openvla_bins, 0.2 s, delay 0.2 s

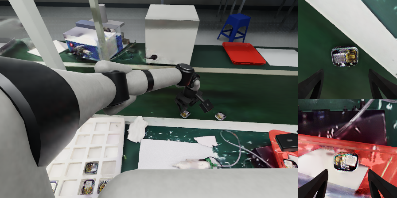R 461 187 454, 0 69 72, 12 -72 69, 56. L 176 40 697, 0 69 72, -79 44 -42, 63. Base. Camera 580, 0 -69 -72

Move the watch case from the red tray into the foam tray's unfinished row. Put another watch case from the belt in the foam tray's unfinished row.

133 138 132 126 130 130 164 128 137 135 127 126 127 182 128 128 128
